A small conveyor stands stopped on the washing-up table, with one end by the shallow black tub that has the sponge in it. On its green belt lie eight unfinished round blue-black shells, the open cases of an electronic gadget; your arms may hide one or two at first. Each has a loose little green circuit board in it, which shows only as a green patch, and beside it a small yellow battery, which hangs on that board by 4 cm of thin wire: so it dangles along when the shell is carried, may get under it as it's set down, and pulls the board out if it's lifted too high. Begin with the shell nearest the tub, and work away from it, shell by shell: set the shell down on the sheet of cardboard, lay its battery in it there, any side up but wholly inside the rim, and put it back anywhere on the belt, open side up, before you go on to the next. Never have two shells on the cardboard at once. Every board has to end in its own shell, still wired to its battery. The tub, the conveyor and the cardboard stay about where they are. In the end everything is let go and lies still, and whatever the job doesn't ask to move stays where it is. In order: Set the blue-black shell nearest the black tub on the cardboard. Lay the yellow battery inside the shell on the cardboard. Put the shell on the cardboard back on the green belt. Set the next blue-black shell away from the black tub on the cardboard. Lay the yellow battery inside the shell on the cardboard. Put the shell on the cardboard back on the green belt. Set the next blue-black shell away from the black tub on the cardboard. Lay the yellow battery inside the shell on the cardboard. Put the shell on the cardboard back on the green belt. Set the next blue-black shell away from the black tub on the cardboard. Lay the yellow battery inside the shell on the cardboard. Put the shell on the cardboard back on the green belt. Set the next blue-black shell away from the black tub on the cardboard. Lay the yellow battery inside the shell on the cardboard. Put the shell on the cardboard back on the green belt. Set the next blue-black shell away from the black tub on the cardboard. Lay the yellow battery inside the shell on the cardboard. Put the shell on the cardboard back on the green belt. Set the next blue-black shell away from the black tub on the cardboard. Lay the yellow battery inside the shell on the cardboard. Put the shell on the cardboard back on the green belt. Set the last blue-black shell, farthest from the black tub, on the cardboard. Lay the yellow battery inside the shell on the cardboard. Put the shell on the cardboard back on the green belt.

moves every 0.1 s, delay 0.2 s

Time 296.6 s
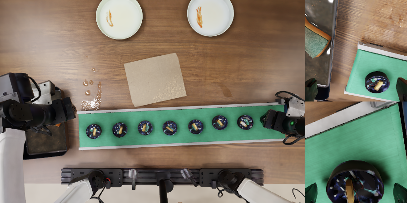C589 R611679235499600498596500472083 L422657243501600499595500532082

R502484504502500498500
R505467507504500496500
R511450505505502496500
R520440505505504496500
R533451504502503498500
R545466503500503499500
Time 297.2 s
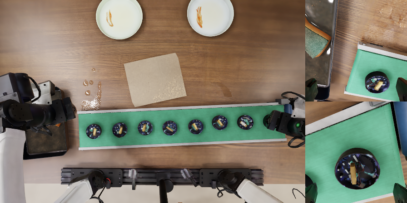C589 R611670235500600499596500472083 L422657243501600499595500532082

R539485504499499501500
R526500503497496502500
R514503502497496502500
R510501501498497501500
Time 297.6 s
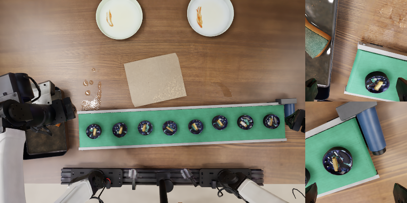C589 R621659236501600501595499469083 L422657243501600499595500532082

R509500500
R509500500
R509500500
R509500500
